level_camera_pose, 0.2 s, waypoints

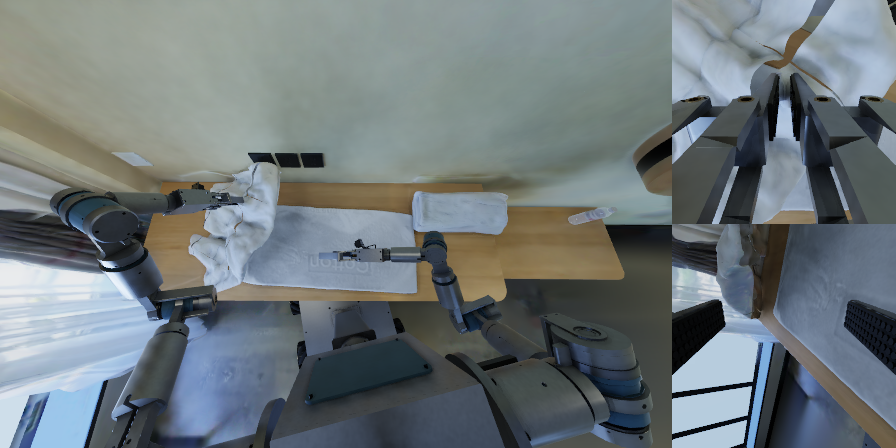R -38 708 99, -90 44 6, 44 88 19, 93. L -338 617 272, 27 87 41, 90 -38 20, 9. Camera 874, 0 96 29, 100 0 0
R491677275410544506544588519093 L416654318527587541590462520009

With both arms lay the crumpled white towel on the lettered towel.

R487677274409541507541590514093 L418654318528587541590461521000
